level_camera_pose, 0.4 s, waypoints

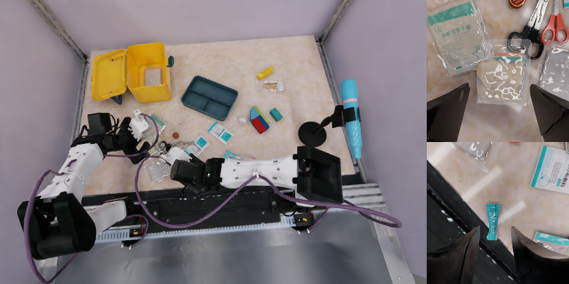R -78 784 143, -41 87 27, 55 0 84, 48. L -289 783 269, 49 78 40, 62 1 -78, 88. Camera 840, -1 94 34, 100 2 0
R481696286459587527555500584048 L428696317549578540562501422088

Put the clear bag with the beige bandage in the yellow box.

L428696316550577539563499422088
